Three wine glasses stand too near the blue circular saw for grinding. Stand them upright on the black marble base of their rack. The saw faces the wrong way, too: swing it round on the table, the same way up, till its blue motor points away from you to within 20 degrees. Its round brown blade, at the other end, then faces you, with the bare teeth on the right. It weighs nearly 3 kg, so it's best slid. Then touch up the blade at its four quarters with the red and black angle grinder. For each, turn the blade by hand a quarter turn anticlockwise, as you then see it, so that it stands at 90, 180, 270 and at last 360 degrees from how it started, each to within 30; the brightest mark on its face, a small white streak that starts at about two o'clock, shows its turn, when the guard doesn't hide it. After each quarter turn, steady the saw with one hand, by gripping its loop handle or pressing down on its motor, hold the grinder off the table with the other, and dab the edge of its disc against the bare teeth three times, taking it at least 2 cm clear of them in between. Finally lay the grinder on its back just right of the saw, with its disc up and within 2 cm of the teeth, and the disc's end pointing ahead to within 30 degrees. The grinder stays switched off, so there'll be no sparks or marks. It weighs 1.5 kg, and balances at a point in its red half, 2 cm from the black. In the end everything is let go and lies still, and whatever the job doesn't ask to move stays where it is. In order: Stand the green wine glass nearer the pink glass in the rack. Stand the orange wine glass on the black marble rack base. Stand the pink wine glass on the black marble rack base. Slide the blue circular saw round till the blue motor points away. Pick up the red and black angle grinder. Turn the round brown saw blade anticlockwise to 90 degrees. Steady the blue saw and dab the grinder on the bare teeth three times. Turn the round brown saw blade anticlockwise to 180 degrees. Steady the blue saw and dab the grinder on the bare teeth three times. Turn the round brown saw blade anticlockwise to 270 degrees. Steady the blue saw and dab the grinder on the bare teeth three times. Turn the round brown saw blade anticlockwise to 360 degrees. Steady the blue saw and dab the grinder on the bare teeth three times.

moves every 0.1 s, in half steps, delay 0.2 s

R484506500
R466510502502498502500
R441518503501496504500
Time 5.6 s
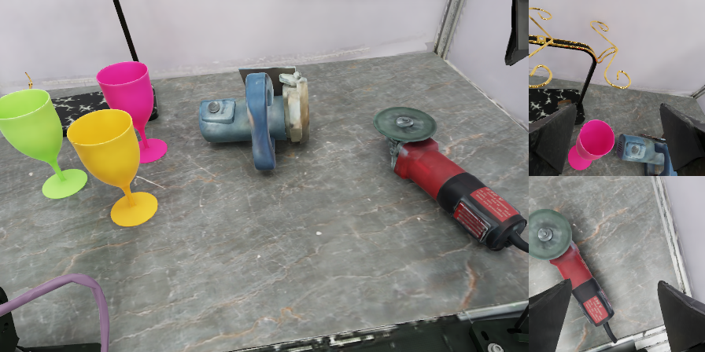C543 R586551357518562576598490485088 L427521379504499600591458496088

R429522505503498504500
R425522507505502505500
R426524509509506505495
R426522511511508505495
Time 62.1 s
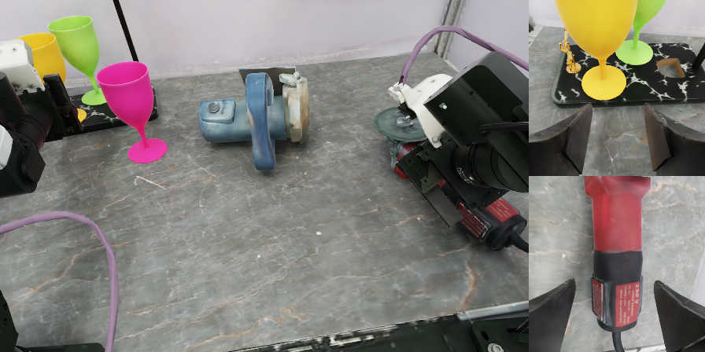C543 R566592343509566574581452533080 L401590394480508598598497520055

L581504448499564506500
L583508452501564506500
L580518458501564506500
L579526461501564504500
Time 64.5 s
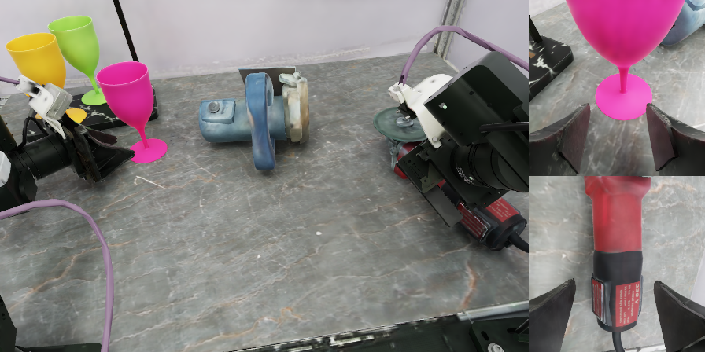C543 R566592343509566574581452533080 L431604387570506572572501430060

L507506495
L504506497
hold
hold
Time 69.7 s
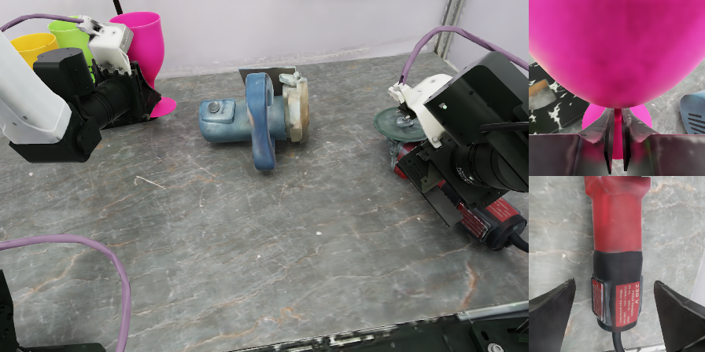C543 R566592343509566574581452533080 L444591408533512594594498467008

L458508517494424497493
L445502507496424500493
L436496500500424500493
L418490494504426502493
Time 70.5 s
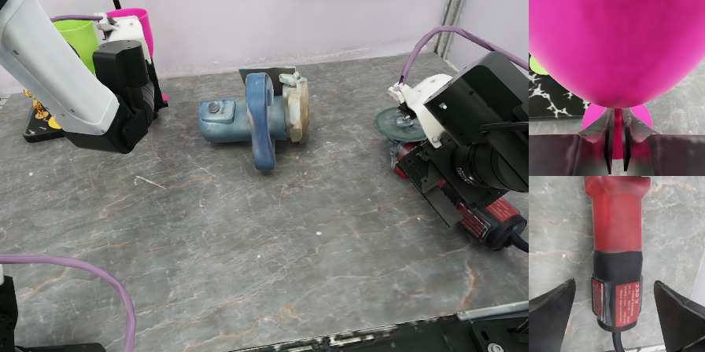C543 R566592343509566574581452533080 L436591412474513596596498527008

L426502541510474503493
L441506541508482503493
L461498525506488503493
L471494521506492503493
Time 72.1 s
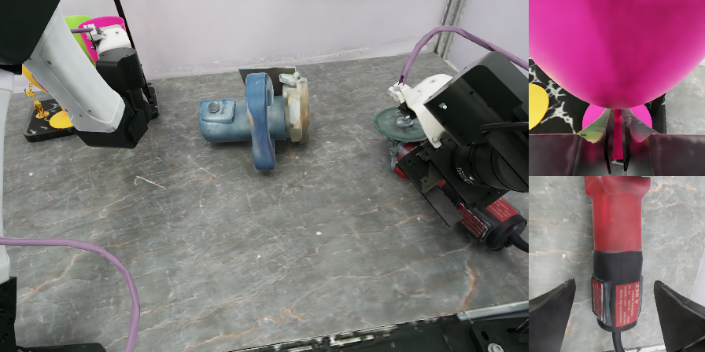C543 R566592343509566574581452533080 L421598424457509590590497544008

L490490503
L492492503
L496494501
hold
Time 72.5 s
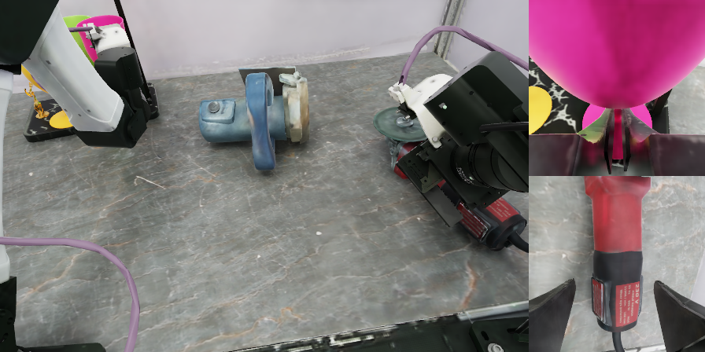C543 R566592343509566574581452533080 L420598425456508590590499544008

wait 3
L496510498
L494518497
L492524497
L491528495
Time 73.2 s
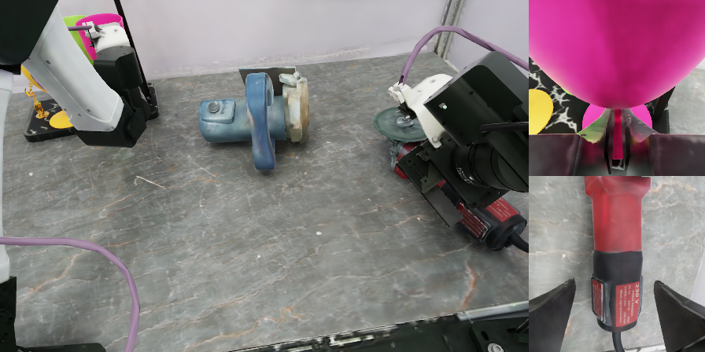C543 R566592343509566574581452533080 L420597425456507590590499544008

L495518495500500498509
L497510496
L500504496500502498538
L500504496500502498537
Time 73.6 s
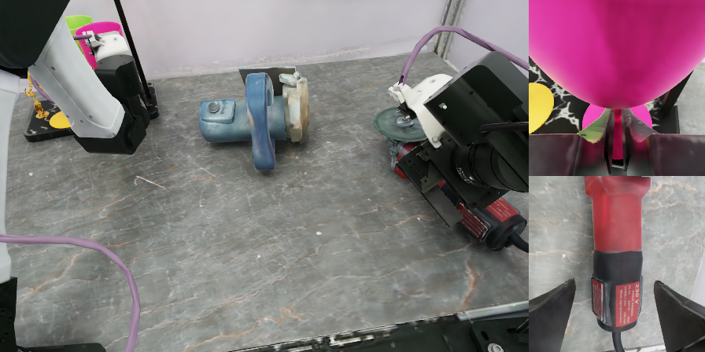C543 R566592343509566574581452533080 L419601425455507589589499545008

L500508496498502500527
L501510494
L501512494
L501512494
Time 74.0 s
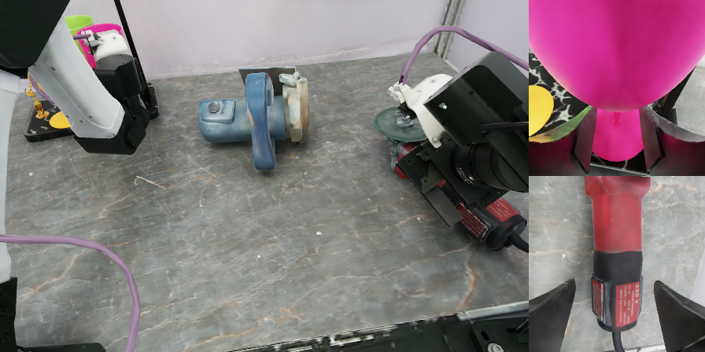C543 R566592343509566574581452533080 L419600425455506589589498545045

L499512494
L504502482496500500505
L509490473496500500505
L520470452498500500509
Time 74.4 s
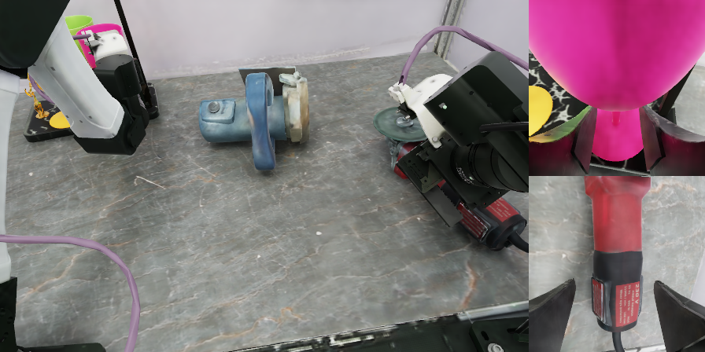C543 R566592343509566574581452533080 L419600425456506590590498544046

L533440442504500499506
L534424452508500499500
L545428449506502497500
L548446441500502496500
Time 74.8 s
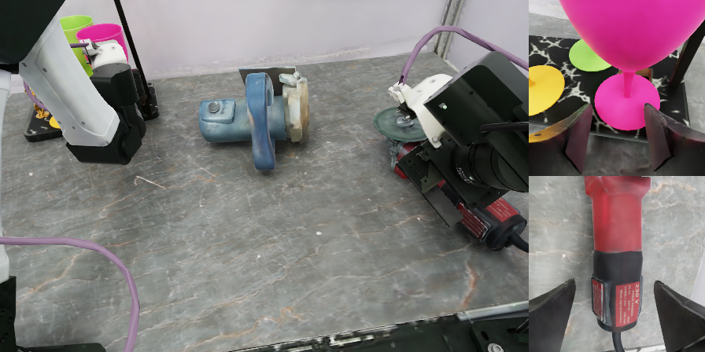C543 R566592343509566574581452533080 L420602417457511589590501543055

L545462431496502498500
L553466428488504497500
L557468430482508496500
L557474429476510495500
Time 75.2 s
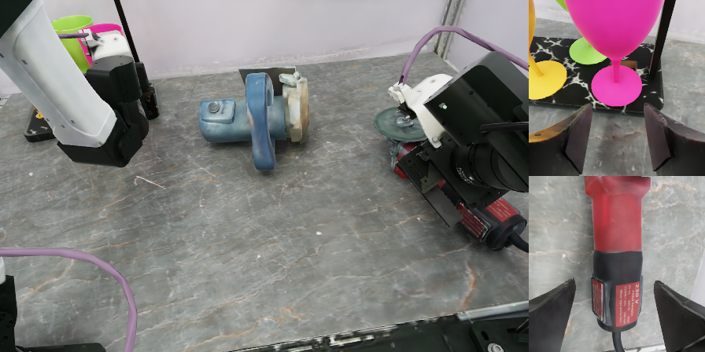C543 R566592343509566574581452533080 L427595408460511591592500540055

L561470431470510494500
L561472431464510496500
L545488445468508498500
L545484447466506500506
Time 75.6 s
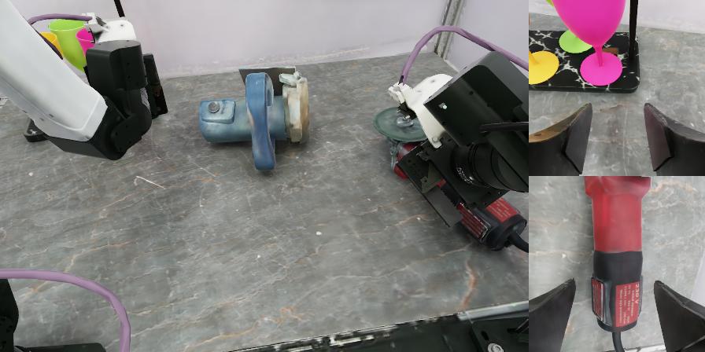C543 R566592343509566574581452533080 L436588400468519593594500533055

L546478453464506500506
L562456455460510499506
L568432456462512497500
L568430456458512497500
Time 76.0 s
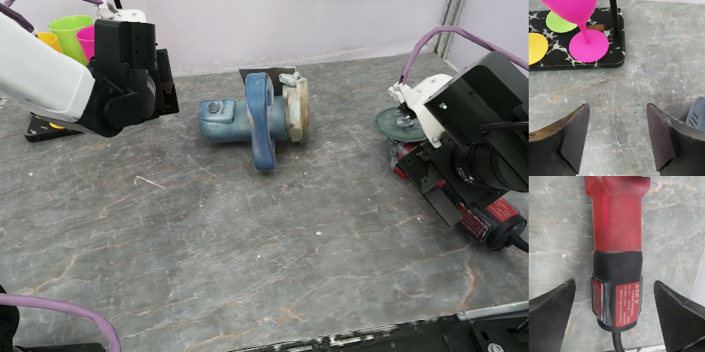C543 R566592343509566574581452533080 L443587393473532591596503528061

L569442450452512498500
L571452446446514499500
L574454443444516499500
L577466445439516501505
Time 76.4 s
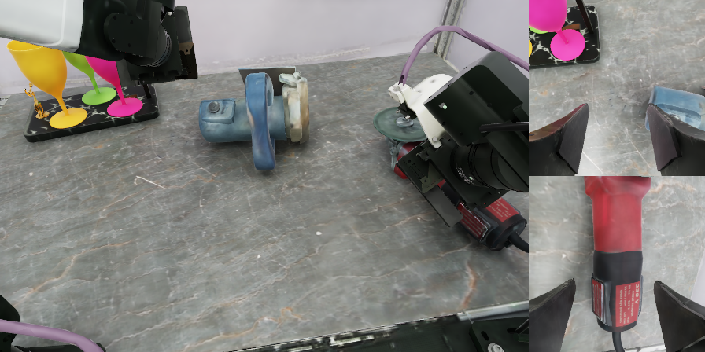C543 R566592343509566574581452533080 L456571391482546587598502519062

L581480446433516502505
L583496446431516502505
L582504444431516502500
L550514442447512506500
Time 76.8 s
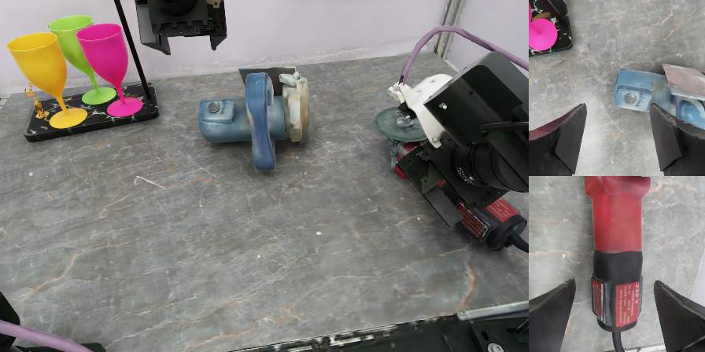C543 R566592343509566574581452533080 L470560390492563577599500510067

L548524441449512506500
L546528441451512506500
L548518456459510503500
L545524459464510502500
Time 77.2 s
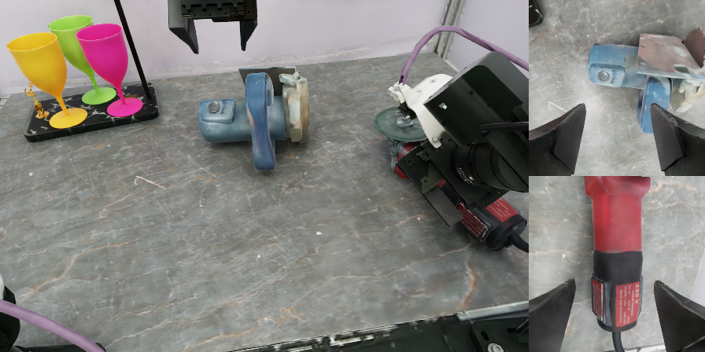C543 R566592343509566574581452533080 L480561388497578563600501504068

L532528454467508504500
L527522459473506505500
L523518465477504503500
L520514466481504504500
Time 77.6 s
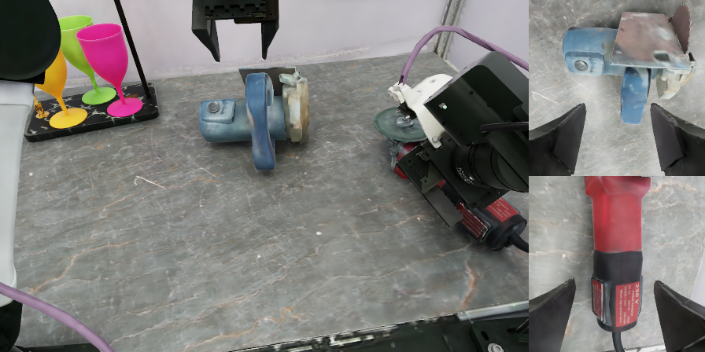C543 R566592343509566574581452533080 L488564387501587550600499499068

L516510470483504504500
L514508471485504504500
L516508472487504504500
L516508472487504504500
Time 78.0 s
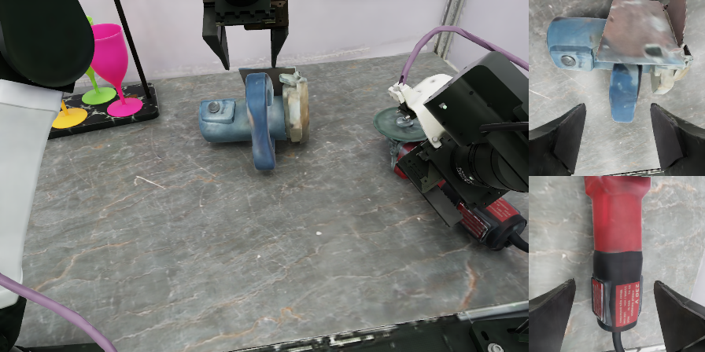C543 R566592343509566574581452533080 L492567386503590543600498498068

L513506473489504505500
L509502475491502505500
L501498474491502505500
L499496476493502505500
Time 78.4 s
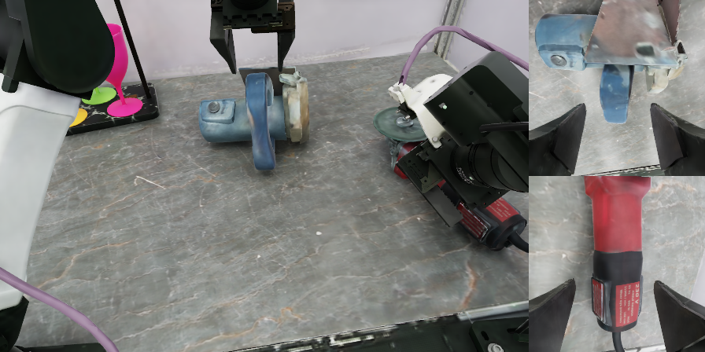C543 R566592343509566574581452533080 L494569385503592540600498496068

L499494476495502505500
L499496478495502505500
L500496480495502505500
L499494488
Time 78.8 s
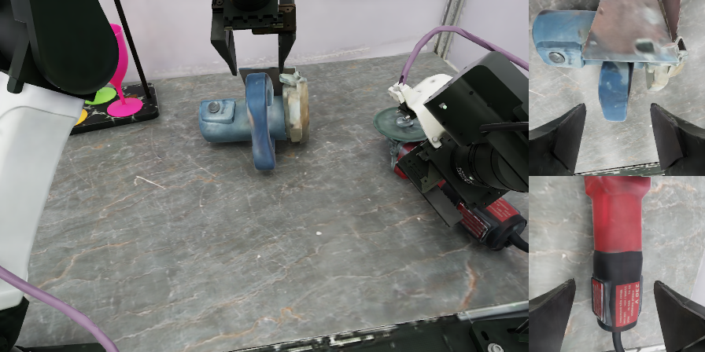C543 R566592343509566574581452533080 L494569384503592538600498496068

L497496496
L494504499
L494506501
L496506503
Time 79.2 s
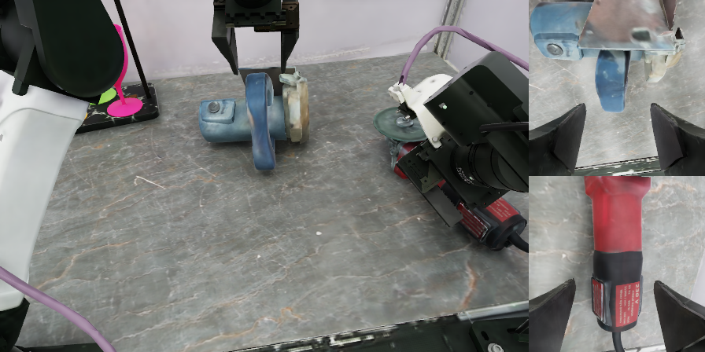C543 R566592343509566574581452533080 L495568382503593537600499495068

L498506504
L498504504
L498504504
L498504504
L498504504
L498504502
L500504502
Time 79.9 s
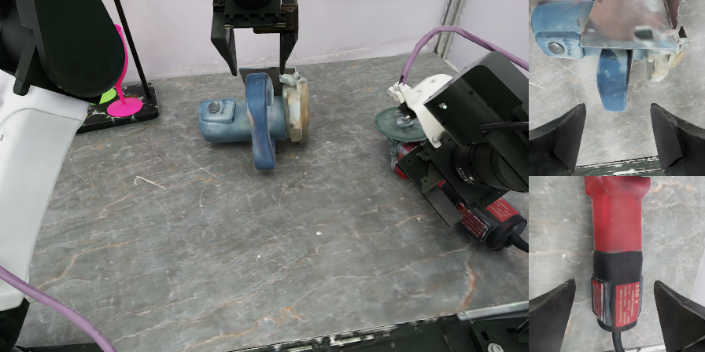C543 R566592343509566574581452533080 L495568382502593536600500495068

hold
L503494504
L503494504
L501494504
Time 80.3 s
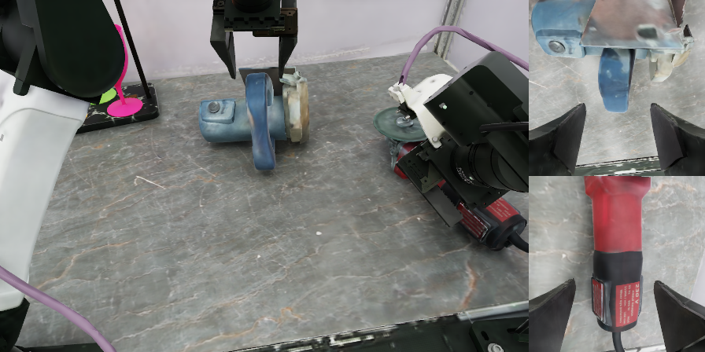C543 R566592343509566574581452533080 L494569381501593535600501495068

L501494504
L501494504
L502494502
L502494500
L502508500
L502520500502504498500
L498540500502506498500
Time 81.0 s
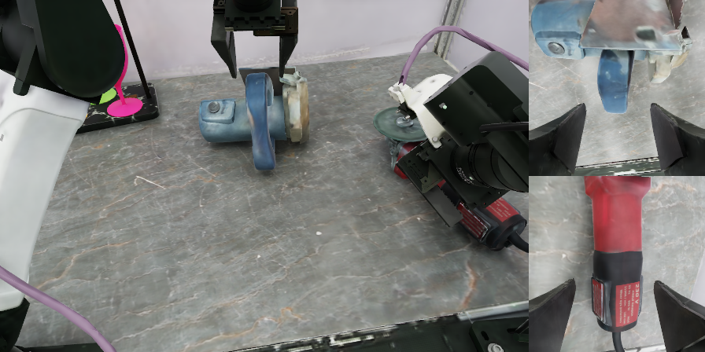C543 R566592343509566574581452533080 L495569382501593536600501495068

L496536498502506496500
L502512502509508493500
L509488507513508490500
L509484505511508489500
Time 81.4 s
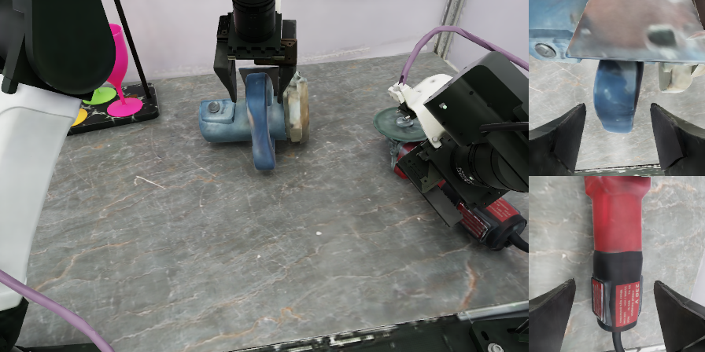C543 R566592343509566574581452533080 L494580380498595532600504494068

L504488502509506493500
L502492498507506495500
L500494496505504495500
L499492496505504495500
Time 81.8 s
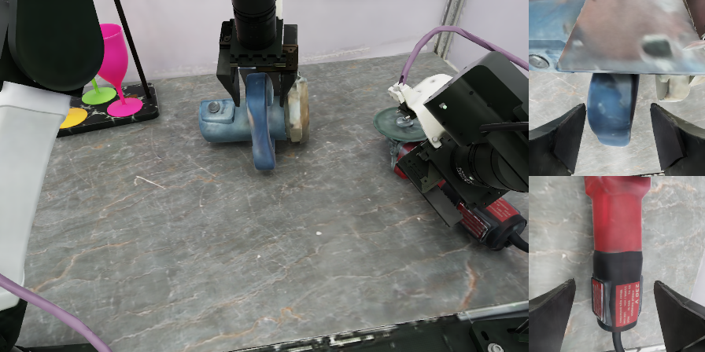C543 R566592343509566574581452533080 L495582382500594535600502493068

L499490496505504495500
L499486496505504495500
L501482494505504495482
L499476494505504495482
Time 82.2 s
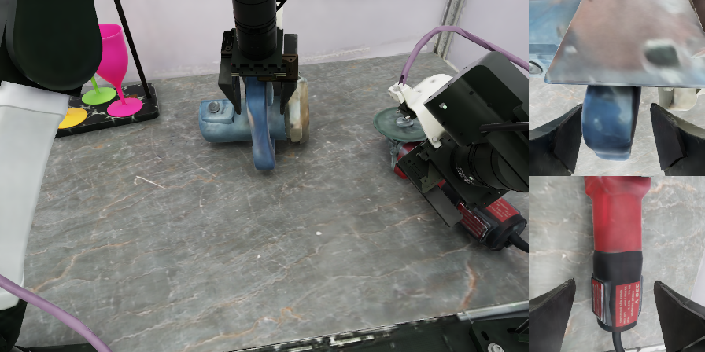C543 R566592343509566574581452533080 L495586382501594535600502493068

L499474492504504497487
L497472492502504496500
L497472492502504496500
L495472493502504496500
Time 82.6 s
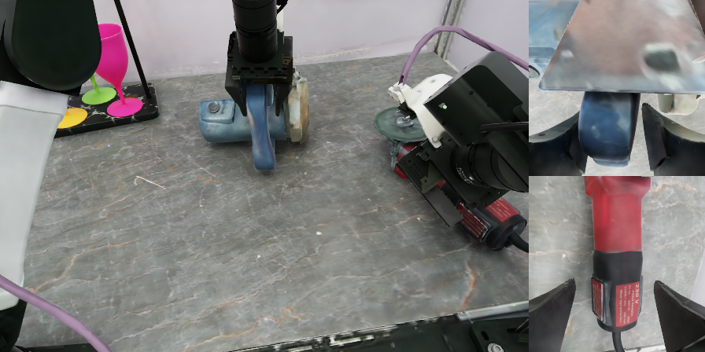C543 R566592343509566574581452533080 L495587382501593535600502493051

L497474492502504496460
L497484492500504498460
L503496494498504498462
L504498497499502496466
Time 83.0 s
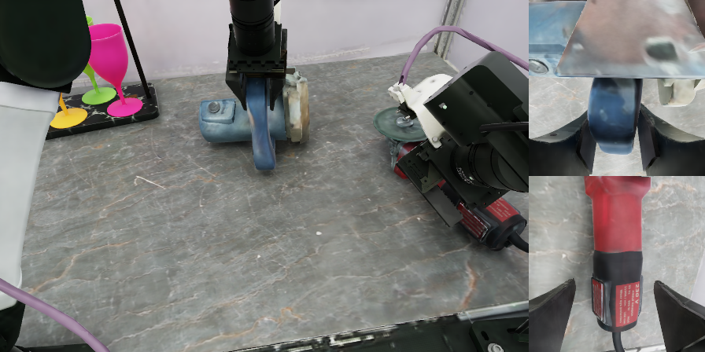C543 R566592343509566574581452533080 L494584382501593537600502493037

L504498497498502498466
L502498496498502498466
L502498496
L502498496
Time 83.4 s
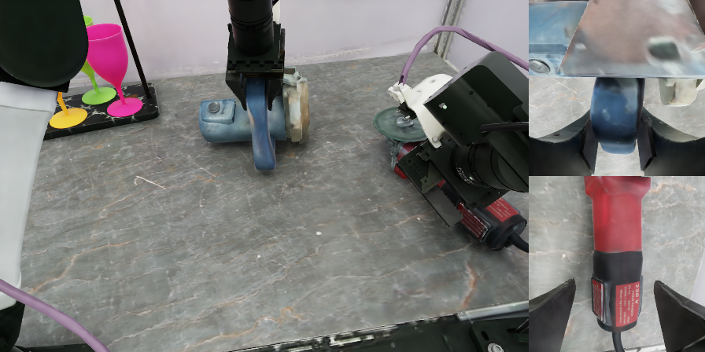C543 R566592343509566574581452533080 L494584382501593538600501493036

L504498497
L504498497
L502498496
L502498496
L502498496
L502498496
L502498496
L502498496
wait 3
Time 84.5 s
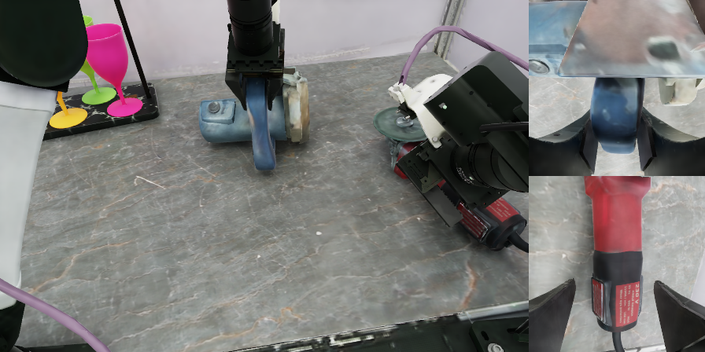C543 R566592343509566574581452533080 L494584382502593537600501492036

hold
L496496498500504500490
L495496495500506500490
L487496490500514500490
L479496489502520502490
L469496486502528502490
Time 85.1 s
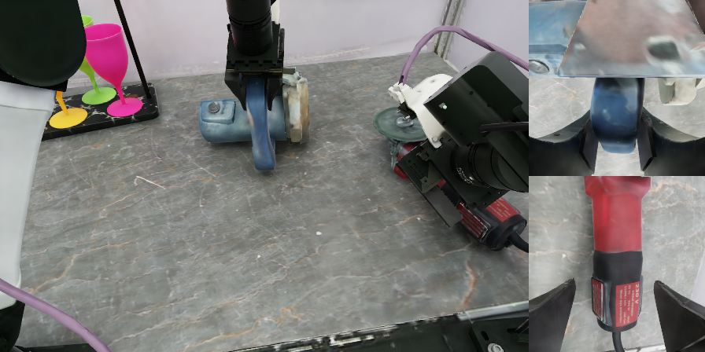C543 R566592343509566574581452533080 L494584382503593537600500491036

L462496485501532504490
L456496484503534504490
L453496486503536506490
L449496490505536507490
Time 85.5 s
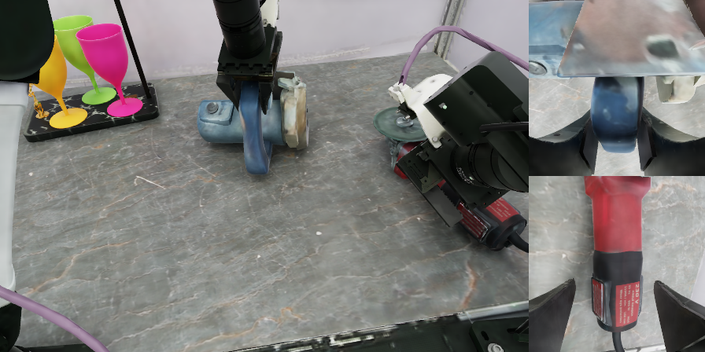C543 R566592343509566574581452533080 L492584379511593535597497478036

L446496495505536509490
L444496497507534509490
L441496501507534511490
L441496503507532511490
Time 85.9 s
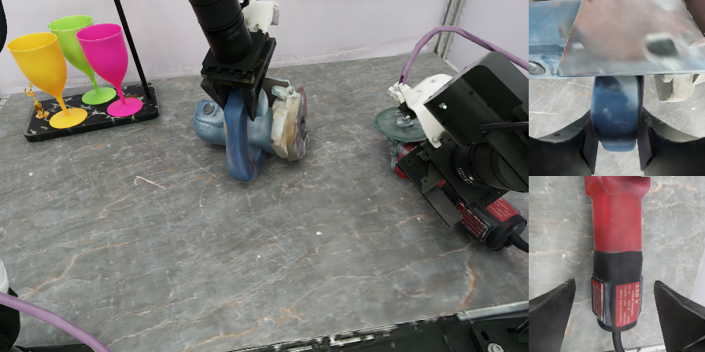C543 R566592343509566574581452533080 L487584376519593531591495459035

L441496505509532511490
L441496507509532511490
L439496507511534511490
L438496508511534511490
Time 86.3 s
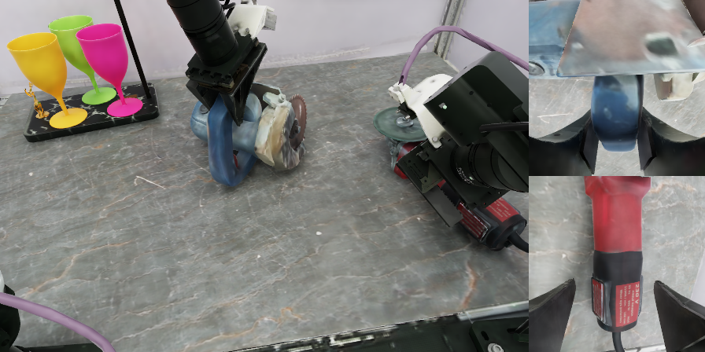C543 R566592343509566574581452533080 L483584374525593527582494443035

L438496508511534511490
L438496508511534511490
L440496509511534511490
L440496509511534511490
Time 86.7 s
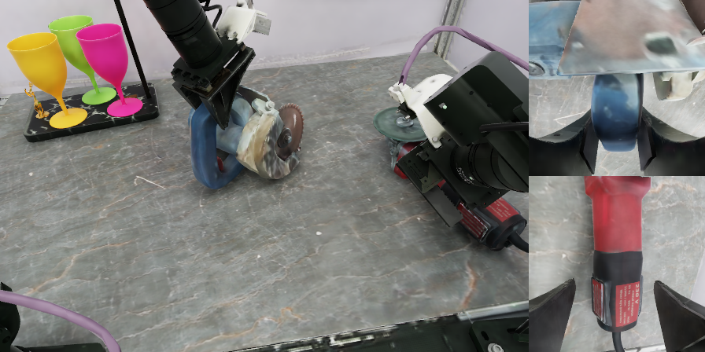C543 R566592343509566574581452533080 L479584372530592523572494431035

L440496509511534511490
L440496509510536513490
L441496507510536513490
L443496507510538513490
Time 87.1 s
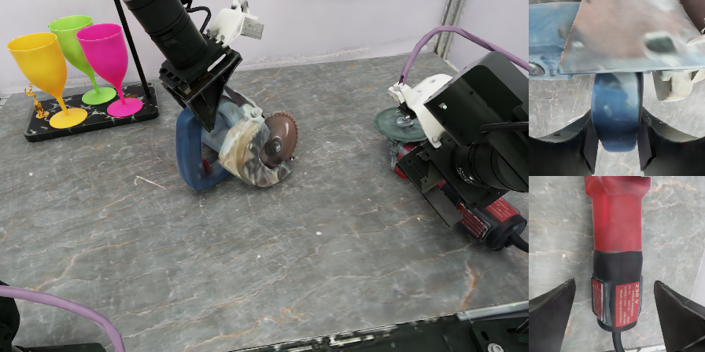C543 R566592343509566574581452533080 L474584372536592518557494418035

L443496505510538513490
L451496506510528513490
L453496504508528513490
L453496504508528513490
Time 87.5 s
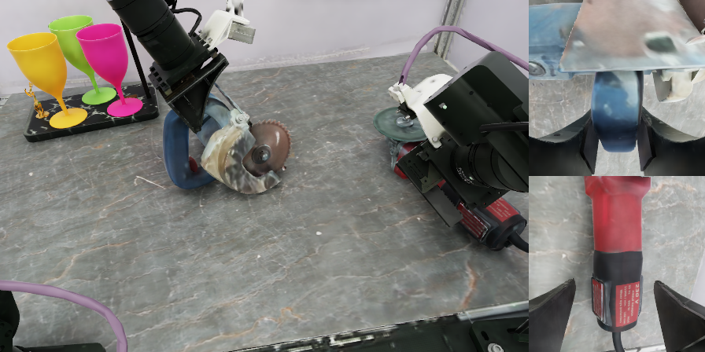C543 R566592343509566574581452533080 L470584372539591514544494411035

L453496504508526513490
L451496506508526515490
L451494506508526515490
L453496506508522515490
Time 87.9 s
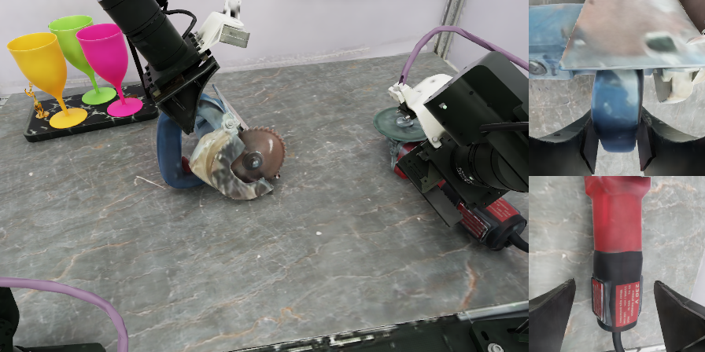C543 R566592343509566574581452533080 L468584372541591509531496405035

L455498506506520515490
L461498509506512513490
L465498510506508513490
L467498510506504513490
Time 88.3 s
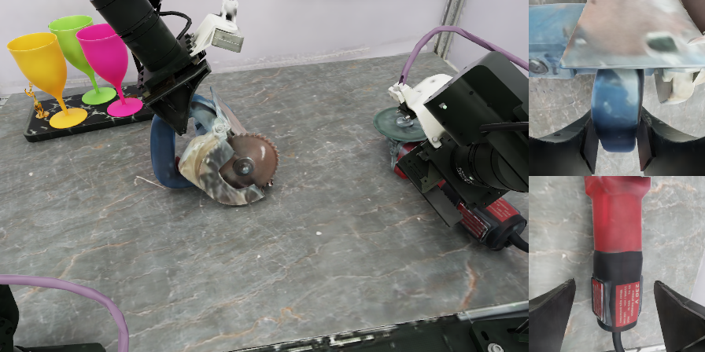C543 R566592343509566574581452533080 L466584371542591507522497402035

L469498510504502515490
L469498510504502515490
L469498510504500513490
L470498510504500513490
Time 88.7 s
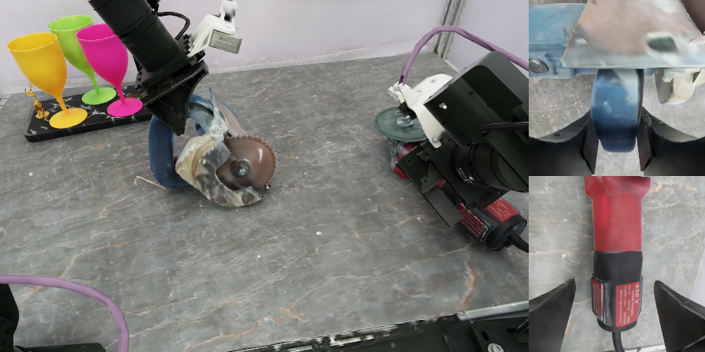C543 R566592343509566574581452533080 L466584371542590506519497402035

L472498511504498513490
L477498509505496511490
L479498509503496510490
L481498510503496510490
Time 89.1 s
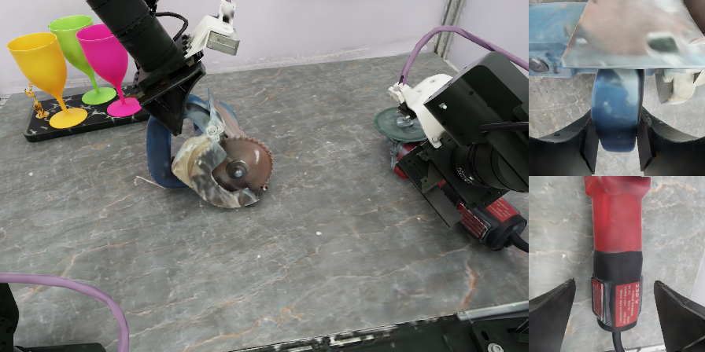C543 R566592343509566574581452533080 L465584371542591505517498401035

L481498510503494508490
L485498510503494508490
L489498511503494506490
L491498509501494504490
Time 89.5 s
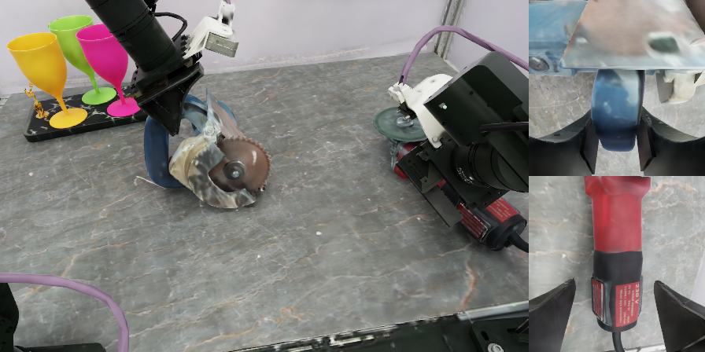C543 R566592343509566574581452533080 L464584371540592505516499401035

L493498509502494502490
L495498509502494502490
L497498510502494500490
L499498510502494498490
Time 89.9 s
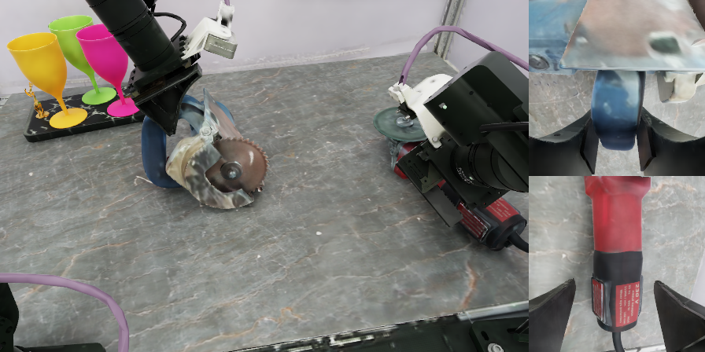C543 R566592343509566574581452533080 L463584371538593506516499401035

L501498510502494498490
L501498508502494498490
L501498508
L501500506
L503500506
R503506506 L503498506500496498538
R504512515 L503498506500496498538
R506526533500496500500 L503496506500496498536
